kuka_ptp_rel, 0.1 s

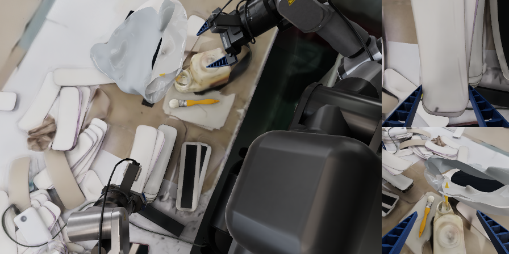R joints 24 -50 -42 -120 86 -72 43, 312 -376 261, 59 42 -69, 63 -78 6, 101. L joints -56 50 -60 -102 -111 -70 -64, 368 102 110, 8 -25 -96, -100 -8 -6, 73. Camera 199 1 1037, 8 -18 -98, -92 -39 0

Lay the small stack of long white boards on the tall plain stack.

R: PTP_REL {A1 1.28, A2 -2.20, A3 0.55, A4 -0.31, A5 -1.52, A6 1.36, A7 -0.58}
L: PTP_REL {A1 0.44, A2 -0.02, A3 -0.32, A4 -0.83, A5 -0.78, A6 0.12, A7 -0.84}
L: GRIP(32.7)
